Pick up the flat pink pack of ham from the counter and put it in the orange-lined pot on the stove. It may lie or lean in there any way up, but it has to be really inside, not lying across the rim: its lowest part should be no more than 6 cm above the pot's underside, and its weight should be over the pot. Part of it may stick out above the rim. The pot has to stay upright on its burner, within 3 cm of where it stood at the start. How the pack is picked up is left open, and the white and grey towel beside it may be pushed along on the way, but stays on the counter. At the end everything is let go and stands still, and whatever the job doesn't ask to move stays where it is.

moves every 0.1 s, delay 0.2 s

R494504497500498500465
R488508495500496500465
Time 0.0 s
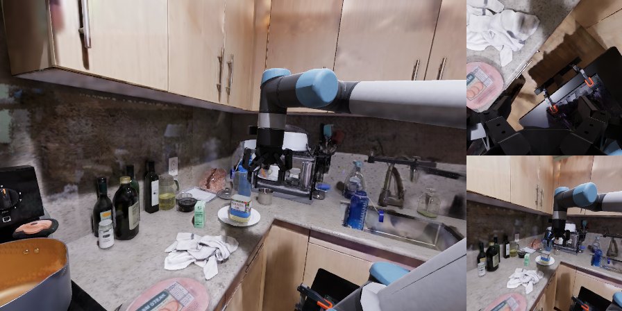C509 R528543382500600503598499521085

R470519488500489500465
R454529481499484500490
R437540474499478499478
R425548468498474499493
R418553464498471499500
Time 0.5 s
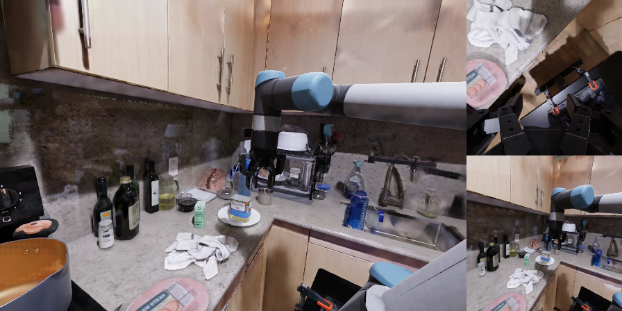C509 R521546380499600503596500528053

R415556462498470499500
R413558461498469499500
R412559460498469499500
R412559460499469499500
R411558460499468499500
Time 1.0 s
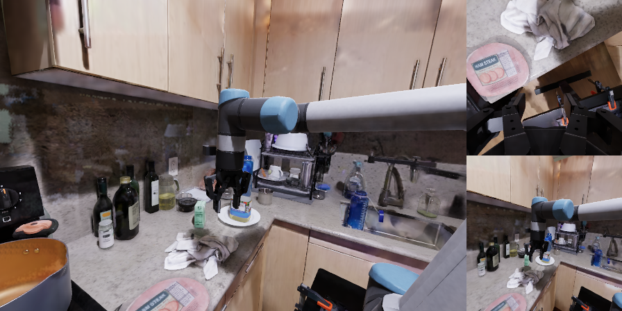C509 R497561371499600502584500554050

R414555462499469499500
R418553463499470499500
R433544469499476499500
R447535475499481499500
R465524483499487499500
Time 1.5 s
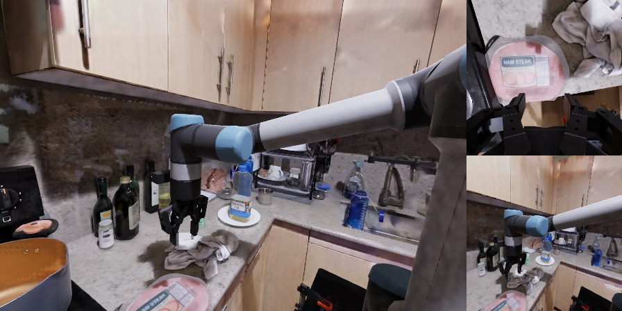C509 R471577361500600501563500578050

R479515489499492500500
R489508494500496500500
R494505496
R497503498
R499502498
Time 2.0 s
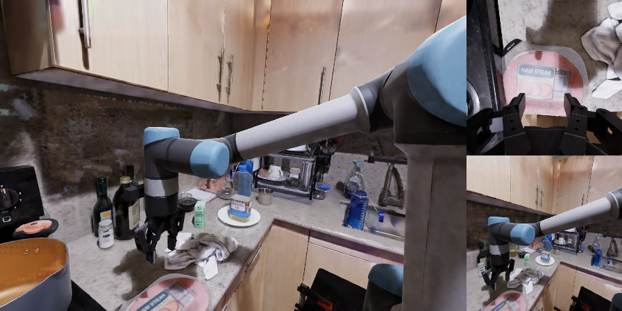C509 R461584356500600500552500586050

hold
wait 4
R495506502500499500500
R489512503500497500500
R472529507500494500500
R456544510500491500500
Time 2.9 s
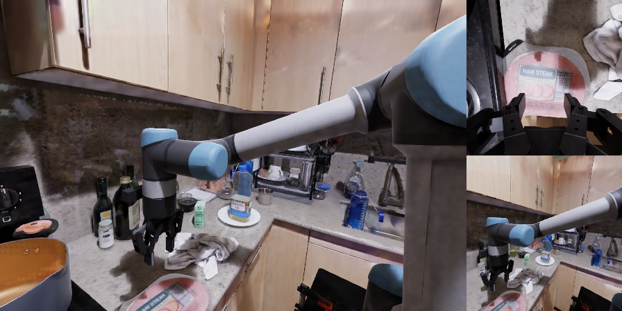C509 R460585356500600500551500586050

R446558512500489500500
R441568513500487500500
R450570511500489500500
R460569508500491500500
R473560505500494500500
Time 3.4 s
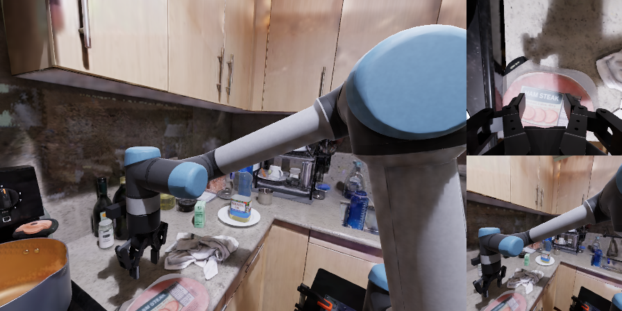C509 R446600359500600500542500591050

R483551503500496500500
R491536502
R495522501
R498513500
R500507500
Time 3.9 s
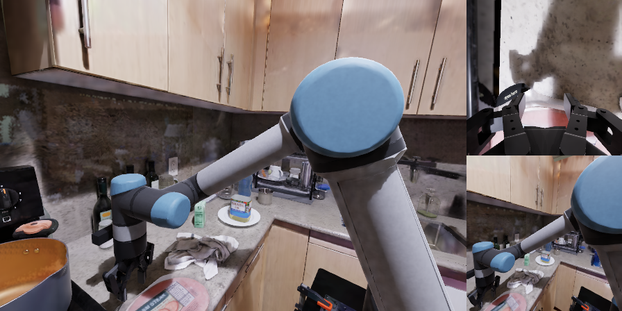C509 R439616360500600500538500593050

R501504500
R501503500
R501502499
R501502500
hold
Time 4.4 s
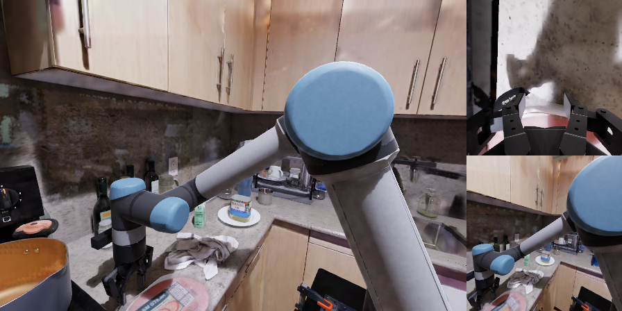C509 R439617360500600500537500593050

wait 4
R500500500
R500501500
R500502500
R500503500
R500503500
R500503500
R500504500
R500504500
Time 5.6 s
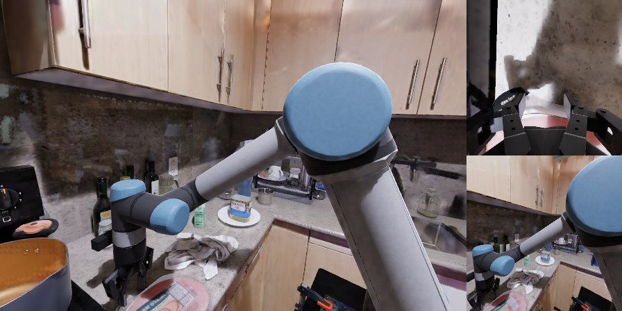C509 R439618360500600500537500593050

R500504500
R500503500
R500503500
R500504500
R500504500
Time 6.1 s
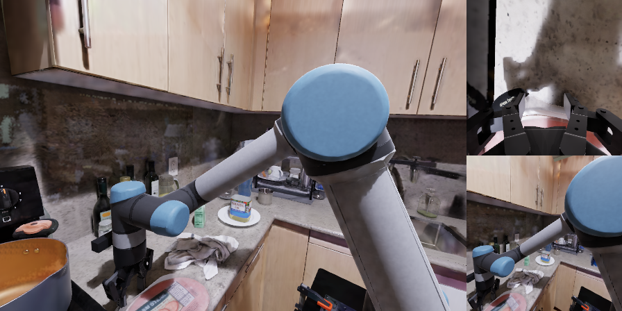C509 R439619360500600500537500593050

R500504500
R500504500
R500504500
R500504500
R500504500
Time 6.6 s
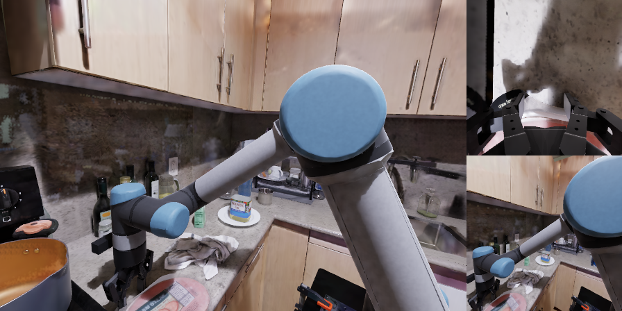C509 R439620360500600500537500593050

R500500500
hold
R501499500
R501498500
R501497500
R501496500
R500495500
R500494500
R499494500
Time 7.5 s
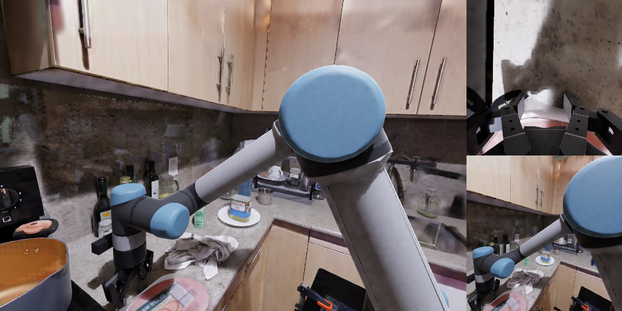C509 R439620360500600500537500593050

R498493501
R498493501
R498493501
R498494501
R497494501
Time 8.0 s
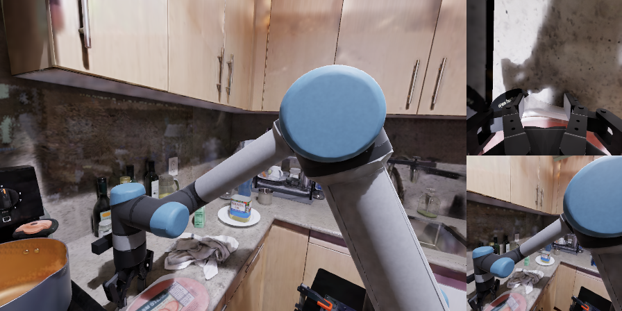C509 R439620360501600500537500593050

R497494501
R501495501
R505496500
R517498499500502501500
R528500498500503501500
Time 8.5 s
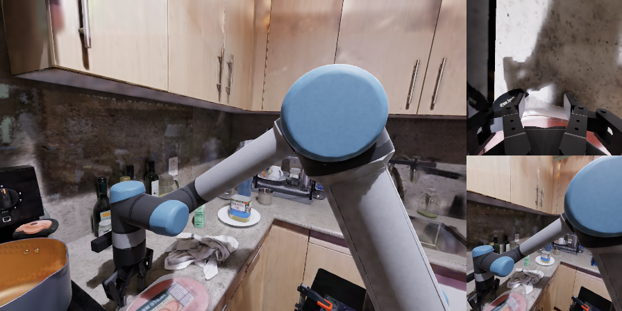C509 R439618360500600500537500593050

R539502497500504501500
R546503496500505500500
R549503495500506500500
R551504494500506500500
R544504495499506499500
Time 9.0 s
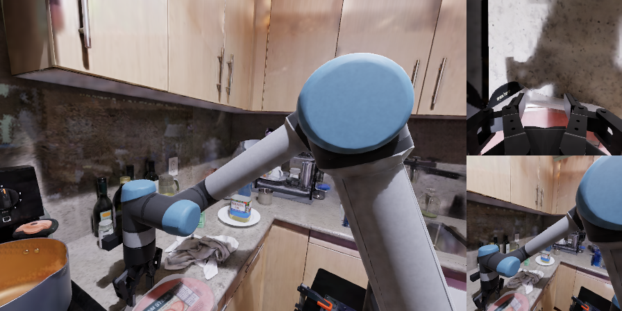C509 R448617360499600501540500592050

R536504496499505499500
R525505497499503499500
R517505498
R511505498
R507505499
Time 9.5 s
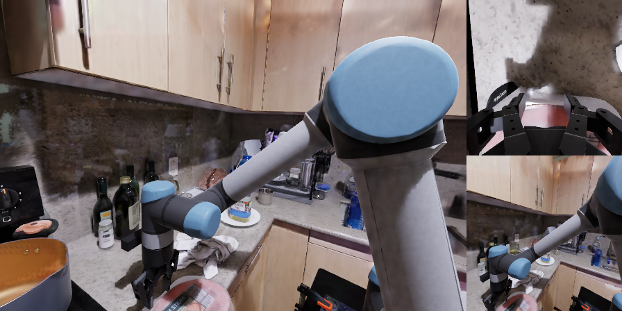C509 R458617359499600500545500589050

R506505499
R505505499
R504505499
R504504499
R503504499
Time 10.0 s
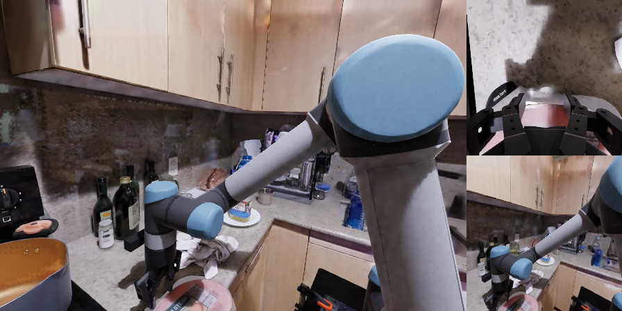C509 R459617358499600500545500589050

R502497500
R500490501499501500500
R501475502497503502500
R501461504495504504500
R515459503490509509505
R530462502485513514505
R550470500479518520505
R566478498474521524505
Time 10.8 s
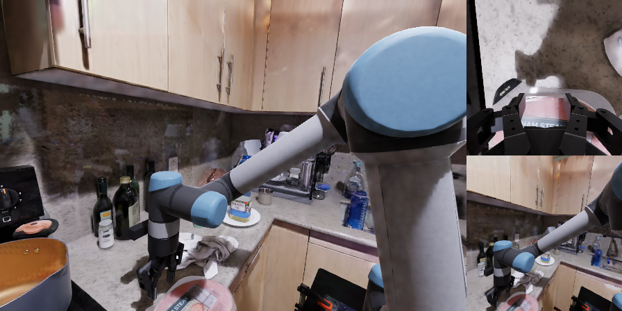C509 R460610359495600496548506588050

R576484497471523527500
R581488497470525529500
R583498496469526530500
R584506497469526531500
R580518497470525530500
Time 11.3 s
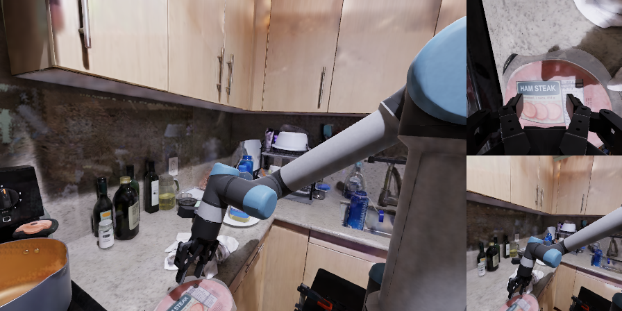C509 R482602359465590472560544567055

R576528497472525529500
R560529498477520523500
R545527498483517519500
R528519498489511513500
R516512498493507508500
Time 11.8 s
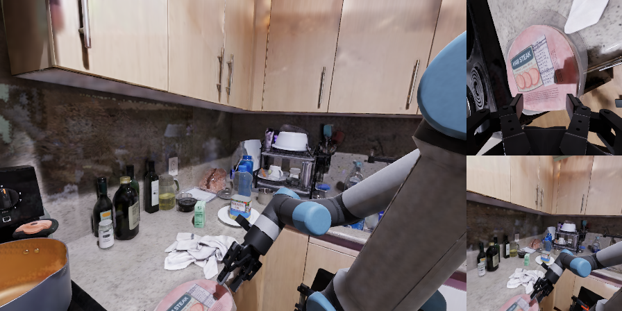C509 R504608359438568462557573538055

R508507499496504504500
R503503499498502502500
R501502499
R501501499
R500501498
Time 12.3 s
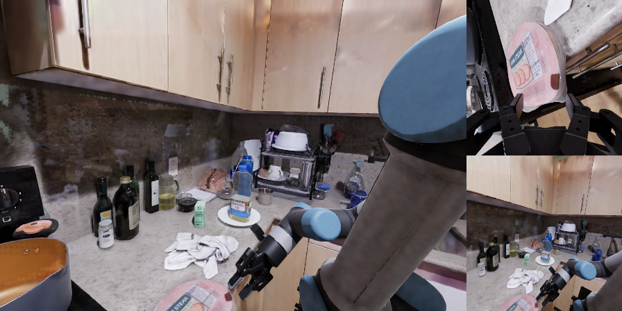C509 R509611359429559462553580528055

hold
hold
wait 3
R498502500
R496505498
R490511496500502500500
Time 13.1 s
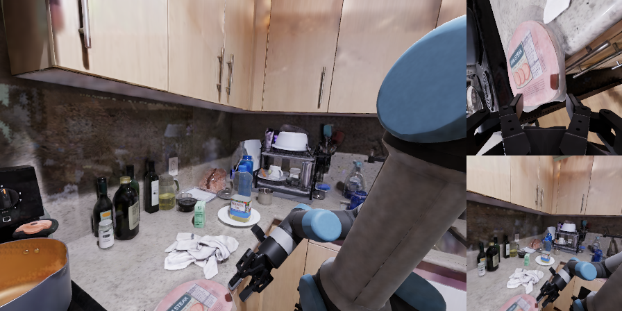C509 R509612358429559462552581527055

R485517493500504500500
R482519491500504500500
R481520490500504500500
R483517491500503500500
R486514492
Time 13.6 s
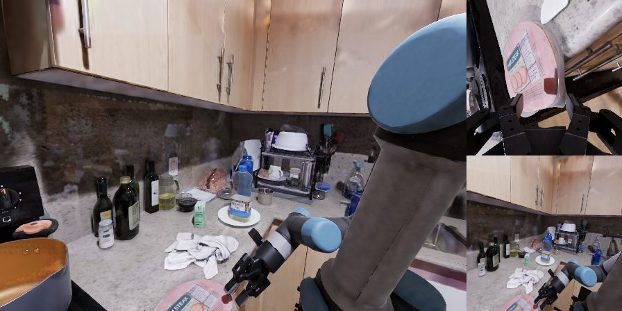C509 R505616357428559465553580526055

R488511493
R490509494
R493506495
R496504497
R498503498
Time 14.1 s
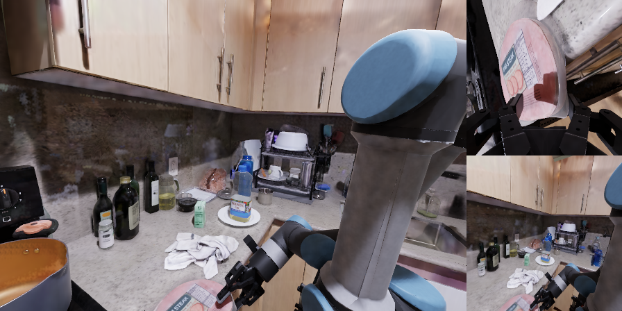C509 R502619355427559466554580525055

R499502499
hold
hold
hold
hold
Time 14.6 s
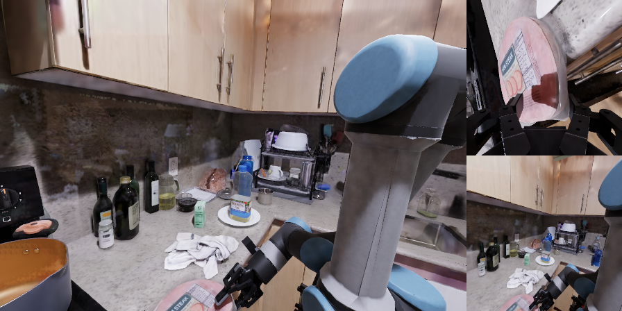C509 R501620355427559466554580525055

hold
R499496500
R499493500
R499488500
R499483501
R500480502500500500489
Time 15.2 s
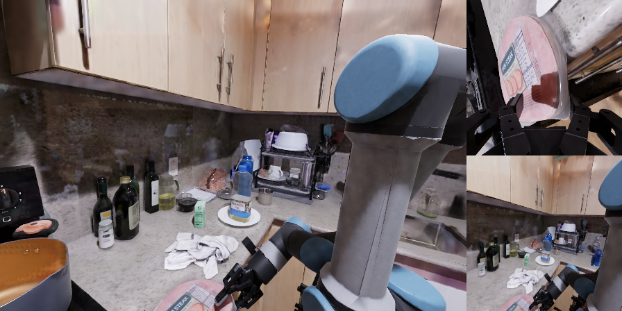C509 R501619354427559466554581525055

R502478503500500500489
R503478504500500500475
R505478505501500500475
R505479506501501500460
R506479507501501500460
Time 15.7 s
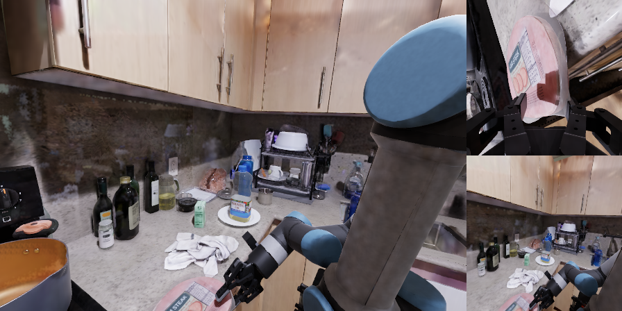C509 R501614354427559465554581524044

R505478506501501500467
R504477506501500500470
R499472505502500499482
R495467505502499498487
R490456505503499497487
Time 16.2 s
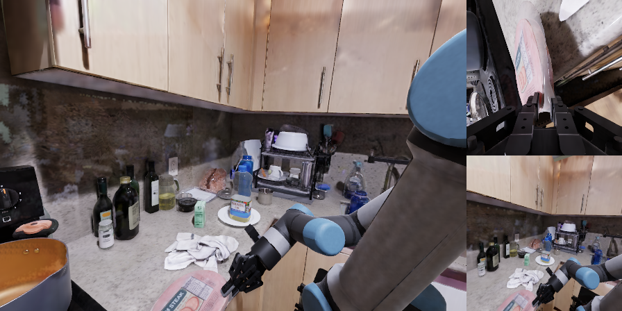C509 R503608355427559465554581524013

R485446505504498495487
R480433504504498493490
R477423504505497492490
R475417504505497492490
R474415503506497492490
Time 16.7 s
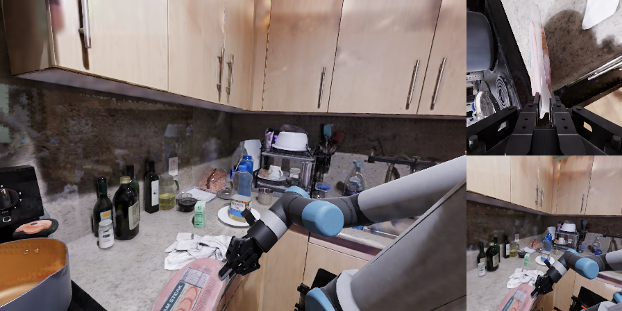C509 R499594356431563465558577527010

R476421503505498493491
R478429502505498493491
R483443502504498495491
R487456502503499496491
R492470502502499498491
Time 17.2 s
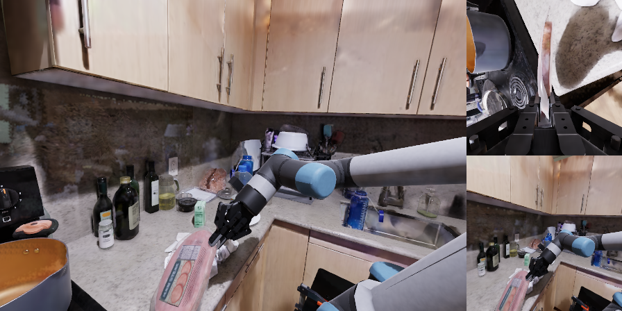C509 R492571356437570466563571532009

R495481502
R497488501
R498492501
R499495501
R499495501
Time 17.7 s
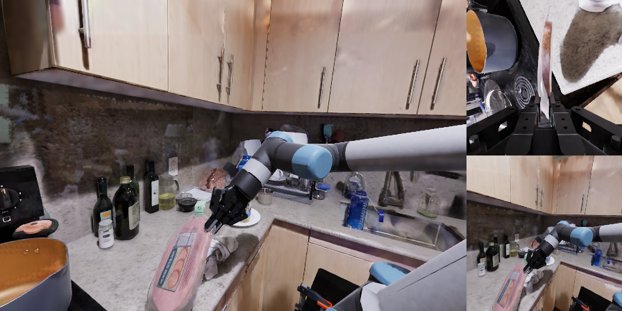C509 R490565357439572467564569533009

R499496501
R500497501
hold
hold
hold
